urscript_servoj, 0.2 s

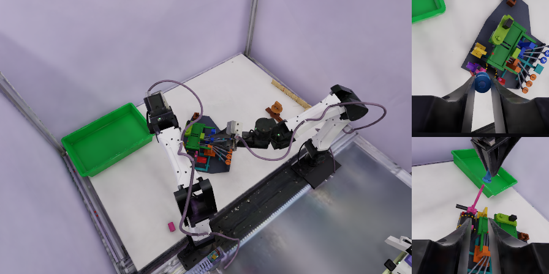R joints 68 82 48 31 22 -20, 236 83 258, 69 72 -5, 70 -64 33, 23. L joints -14 90 93 -53 12 -4, 372 179 251, 55 -35 -76, -30 -93 21, 24. Camera -167 411 1055, 45 -33 -83, -60 -80 0
servoj([1.1927, 1.4232, 0.8427, 0.5437, 0.3891, -0.3453]) # right
rq_move(187) # right
servoj([-0.2367, 1.5745, 1.6197, -0.9263, 0.2099, -0.0747]) # left
rq_move(186) # left

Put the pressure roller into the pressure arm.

servoj([-0.2373, 1.6018, 1.6332, -0.9582, 0.2069, -0.0622]) # left
rq_move(255) # left
